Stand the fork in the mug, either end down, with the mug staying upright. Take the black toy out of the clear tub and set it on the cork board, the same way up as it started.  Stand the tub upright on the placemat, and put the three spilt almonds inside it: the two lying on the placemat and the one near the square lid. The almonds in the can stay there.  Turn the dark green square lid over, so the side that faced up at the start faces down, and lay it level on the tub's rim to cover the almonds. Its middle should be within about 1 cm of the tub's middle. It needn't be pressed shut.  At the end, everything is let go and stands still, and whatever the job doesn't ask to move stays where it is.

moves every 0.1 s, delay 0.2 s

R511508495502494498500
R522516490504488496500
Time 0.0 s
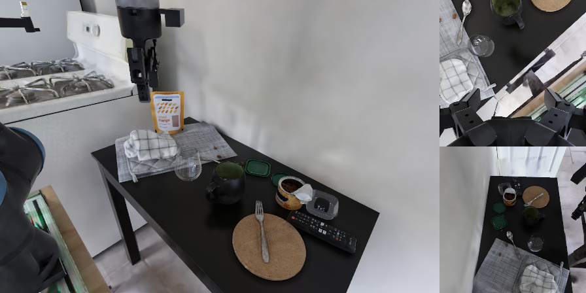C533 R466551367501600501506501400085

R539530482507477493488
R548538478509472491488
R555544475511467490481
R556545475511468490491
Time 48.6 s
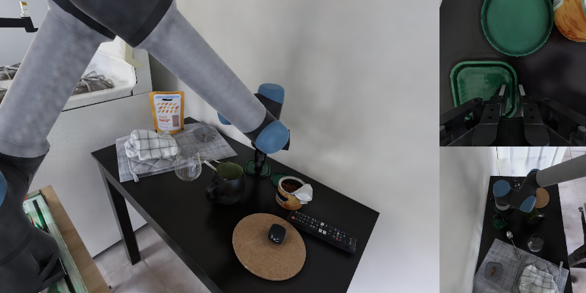C533 R541631403500600500476500403013

R499499500500500500488
R499499500500500500488
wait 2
R497486500500501500490
R494473500500502500490
R482462511500507500490
R471461521500510500490
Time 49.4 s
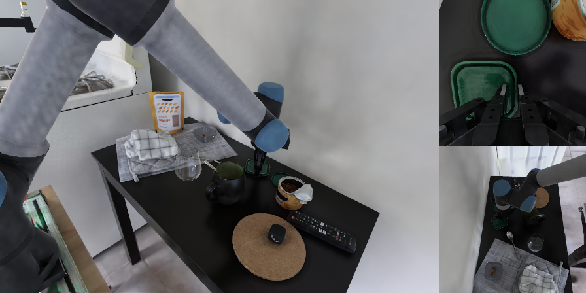C533 R540627402500600500475500403013

R458473536500514500490
R452487542500515500490
R448497548500516500490
R448497548500515500490
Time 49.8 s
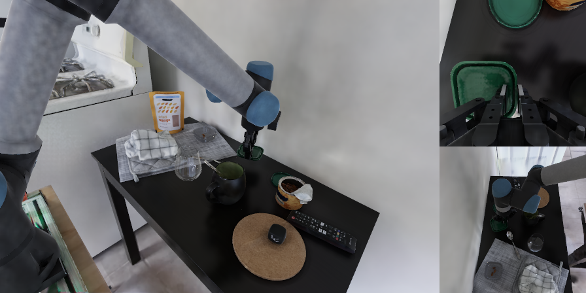C533 R524617415500600500458499409013

R449497548500515500490
R449497548500515500490
R449497548500515500490
R449497548500515500490
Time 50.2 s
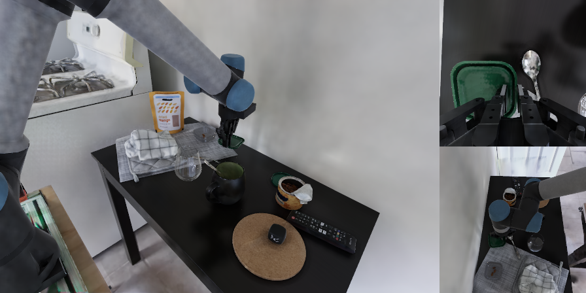C533 R508617430499600499443499418013

R454498543500514500490
R459499538500512500490
R473507526500508500490
R484516516500505500490
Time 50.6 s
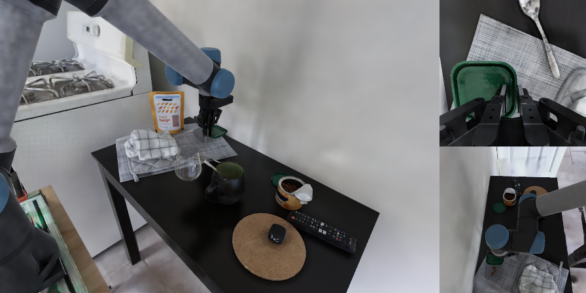C533 R491615446500600500429500430013

R494519506
R497517503
R499510501
R499506501
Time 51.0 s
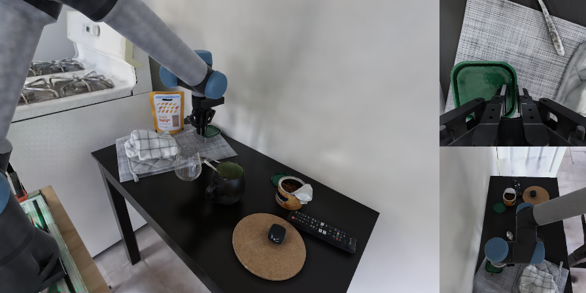C533 R488620450500600500426500433013

R498502500500500500515
R499501500500500500515
R499501500500500500515
R499500501500500500505
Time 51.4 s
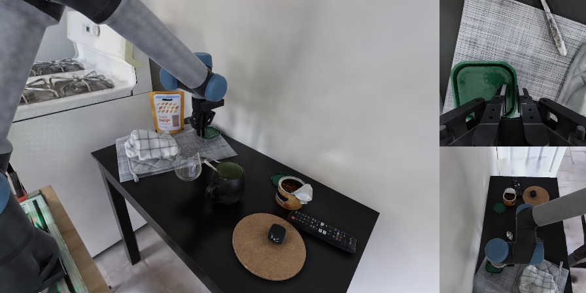C533 R487621450500600500426500433025

hold
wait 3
R502490500506493500500
R503480500512486500500
R506478499517479499500
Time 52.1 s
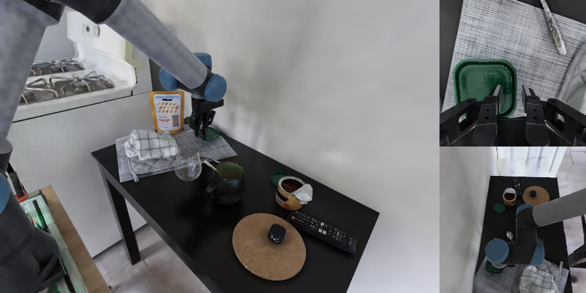C533 R487619450500600504429503429027

R508483499518478499500
R513490497524473499500
R516492496528468499500
R520495494531465498500
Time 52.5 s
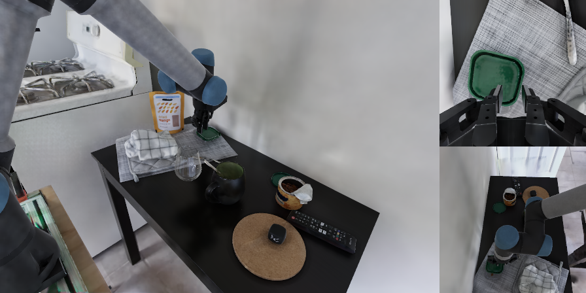C533 R490615450497597524449519416027

R521497493531464498500
R522499492531464498504
R521500491531464499500
R520501492530465499506
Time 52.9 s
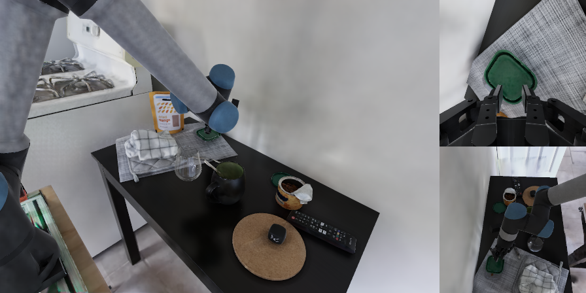C533 R498613448476578558495559419029

R519502492530465499500
R515505495527470498500
R512508496523474499500
R506515500516482499500
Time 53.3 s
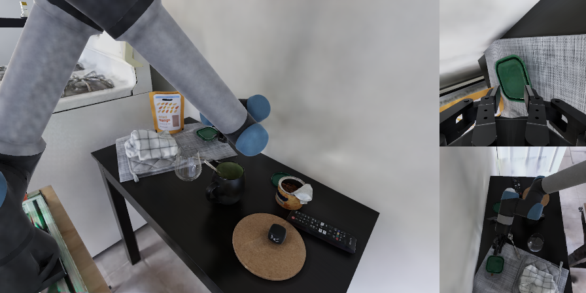C533 R503614446453558567523581446033

R502520503511487499500
R500515503505495500500
R501507501
hold
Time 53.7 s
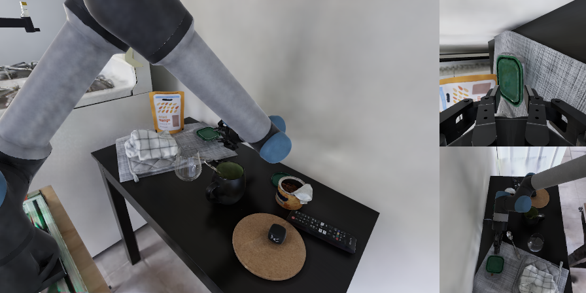C533 R504620447441547565532588465033

hold
hold
R496503505
R491506511
R486508515
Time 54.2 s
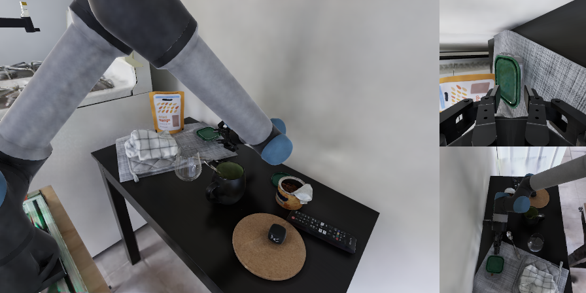C533 R503620447441547565531588465033

R485509515
R486504512
R489500510
R494492505500500500493
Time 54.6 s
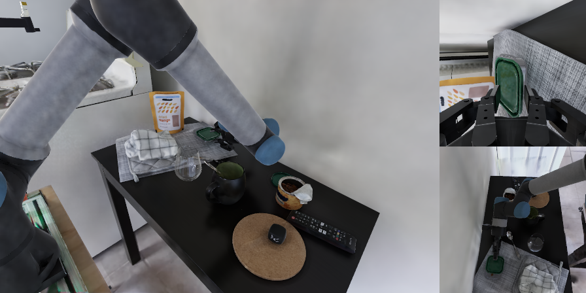C533 R499622452441547566531588465033

R497487502500500500493
R499485499500500500481
R500486499500500500487
R500491499501500499484
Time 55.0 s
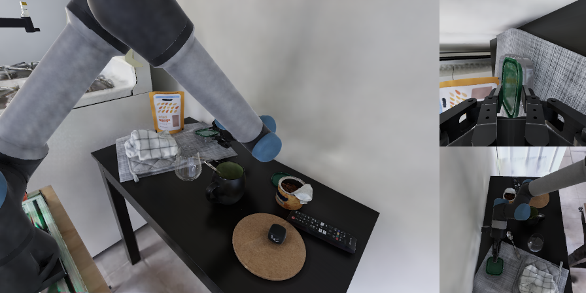C533 R498619453441547565531588465019

R500494500501500499495
R501496500500500499487
R501496500500500500491
R501496500500500500492
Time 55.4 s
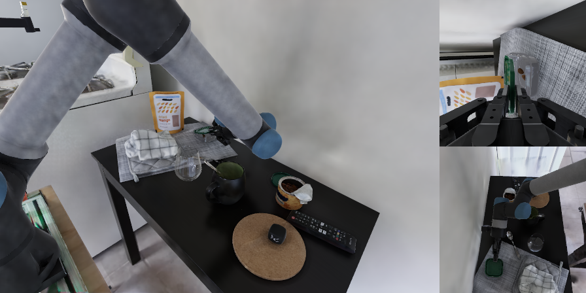C533 R498618453441547566531588465009

R501496500500500500492
R501498500
hold
hold
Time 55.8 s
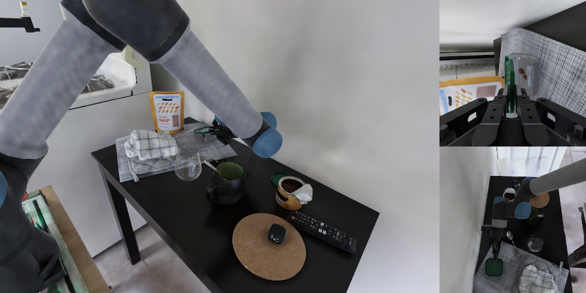C533 R498617453441547565531588465008

hold
R500486499504497495492
R499473498508494491492
R499469497513490486492
R499475497514489486492
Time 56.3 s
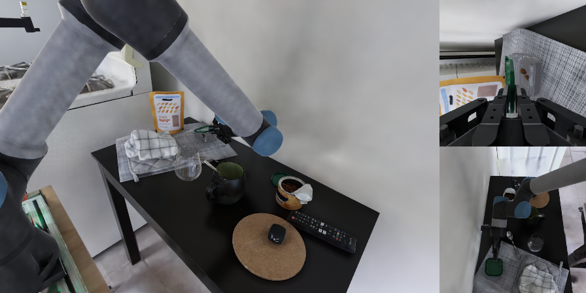C533 R498613453441547566537588470008

R500483497521484478492
R500487497526480472492
R501489496533476465492
R500489496535474463492
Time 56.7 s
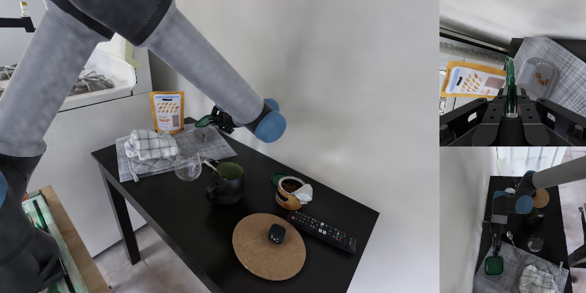C533 R497605452441547566566574507008

R501492497536474463492
R500495498534475465492
R501499499535476465492
R501502500537475463493
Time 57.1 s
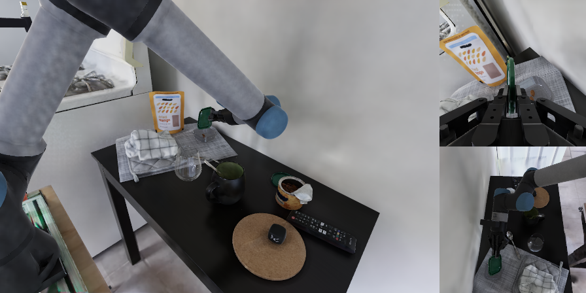C533 R497602451441545567580531551008

R501503500535477466493
R501505500531479470493
R501506500524485477493
R501507500520488481493
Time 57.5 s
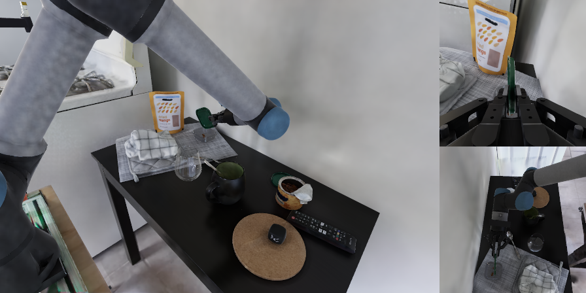C533 R498602451439541568558465573008

R501511500522487479493
R501516501527484474493
R502521502533481468493
R502521502535480466493
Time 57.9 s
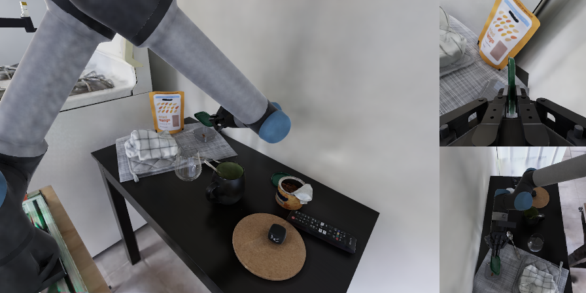C533 R498604451439539569534434567008

R502520501532482470493
R502517501527485475493
R501513500518490483493
R501510500513493488493
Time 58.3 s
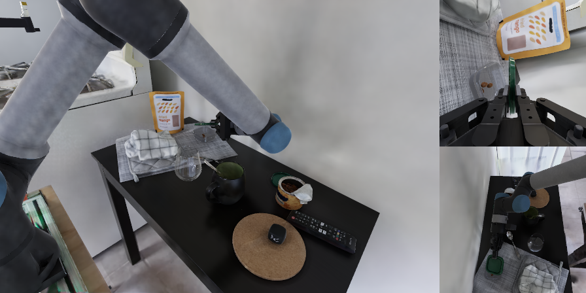C533 R499611452437535570485407533007

R500506499506497495493
R500505500
R500504499
R500503500
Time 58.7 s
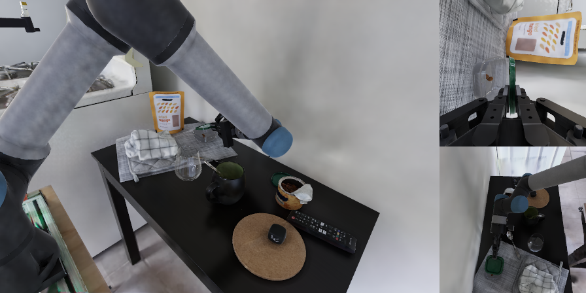C533 R499612452437534570477406525007

R500503499
R499504500
R499503500
hold
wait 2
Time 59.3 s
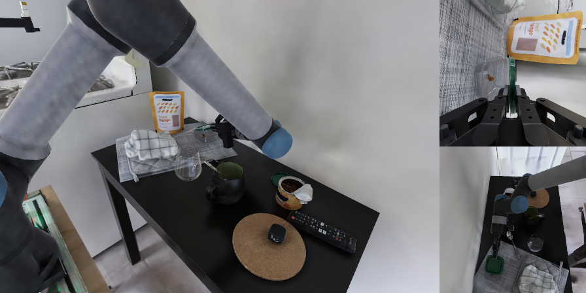C533 R499612452437534570477406525007

R495503507
R490505514
R489506517
R490507514
R494508508
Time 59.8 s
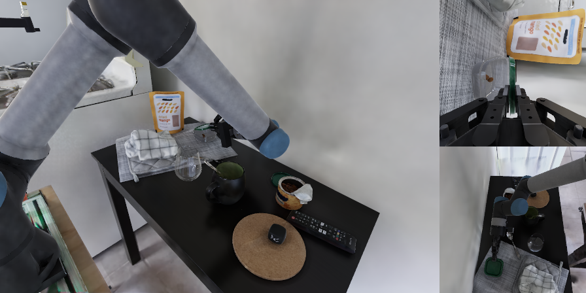C533 R496614456437534570477406525007

R497509504
R499506501
R499503501
hold
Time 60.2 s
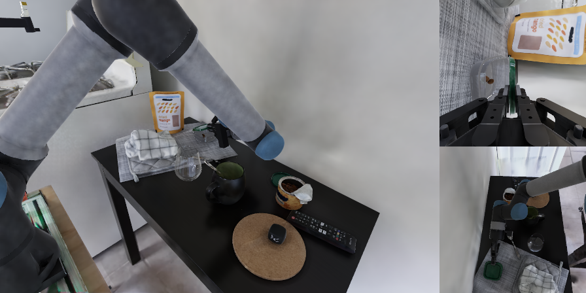C533 R495617458437534570477406525007

hold
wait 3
R499499501500500500514
R499499501500500500510
R501500499497500498515
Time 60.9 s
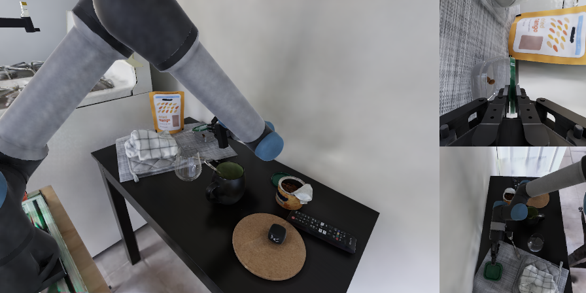C533 R495617458437534570477406525007

R504502496495500496500
R506503494493500494508
R507503493494500494500
R507502492496500496500
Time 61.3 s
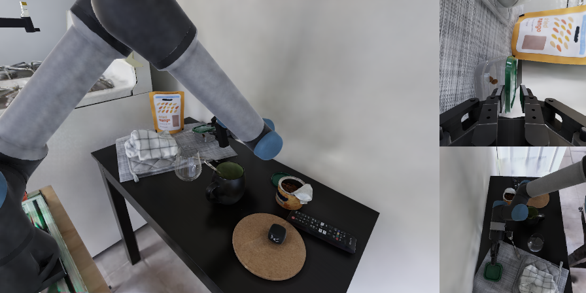C533 R496618457439541567473409531024

R507501491
R509494490499500499506
R512487488499500498506
R517472484497500496521
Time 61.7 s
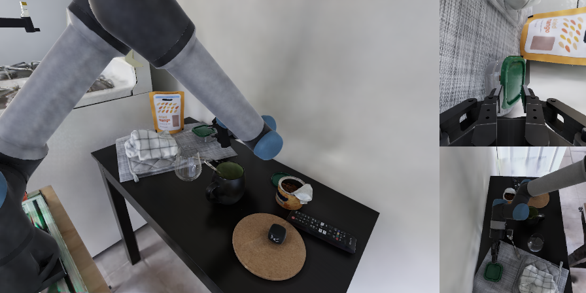C533 R498619454439544566471410533027

R520461480495500494516
R519461482495500494522
R515468485496501495509
R509482492498501498506
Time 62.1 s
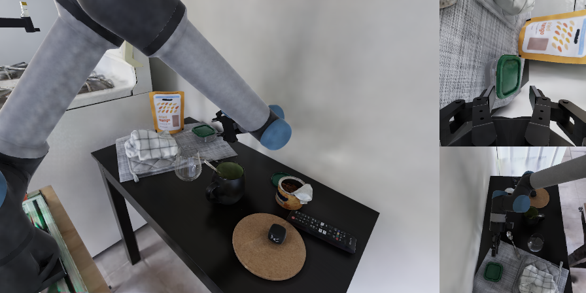C533 R503608448442551563466414538049

R506490496
R503497499
R503498499
R502498498
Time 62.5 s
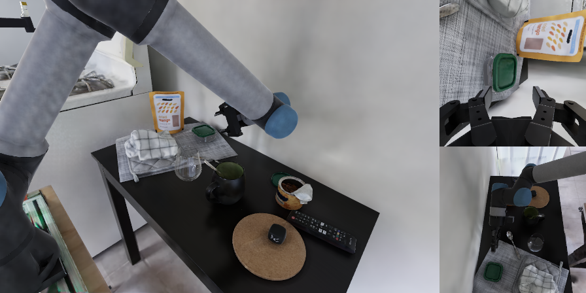C533 R505605447443553563465415539055

R502498498
R502498499
hold
hold
hold
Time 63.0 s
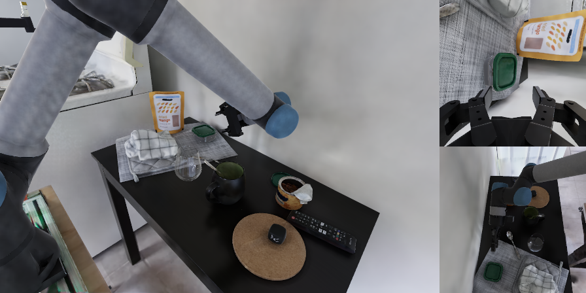C533 R505604446443553563465415539055

hold
hold
hold
hold
